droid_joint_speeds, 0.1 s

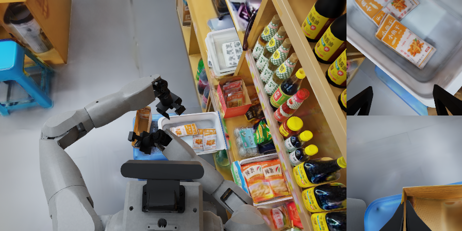R joints -15 -15 49 99 12 -45 49, 422 178 57, 6 68 -73, 99 -12 -3, 3. L joints 70 33 -86 -87 5 8 75, 559 -8 162, -20 -29 -93, -73 68 -5, 71. Camera 27 -33 1287, 42 2 -91, 1 -100 -2

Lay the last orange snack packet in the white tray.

[0.00, 0.00, 0.00, 0.00, 0.00, 0.00, 0.00, 1.00, -0.11, 0.34, 0.12, -0.18, 0.11, 0.24, -0.30, 0.21]
